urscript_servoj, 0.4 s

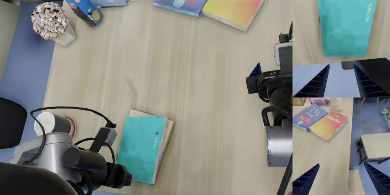R joints 1 -8 0 -120 -14 57 -96, 442 -221 137, 80 12 -59, 15 -99 0, 103. L joints -18 52 -49 -141 38 99 22, 150 176 89, 2 -1 -100, -9 -100 0, 56. Camera 150 -202 866, 25 38 -89, 11 -93 -36
servoj([0.0168, -0.1455, 0.0031, -2.0898, -0.2398, 0.9989, -1.6726]) # right
rq_move(0) # right
servoj([-0.3073, 0.9077, -0.8604, -2.4561, 0.6632, 1.7324, 0.3881]) # left
rq_move(116) # left

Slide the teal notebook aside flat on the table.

servoj([-0.3272, 0.8968, -0.9656, -2.4312, 0.6143, 1.6993, 0.3491]) # left
rq_move(119) # left
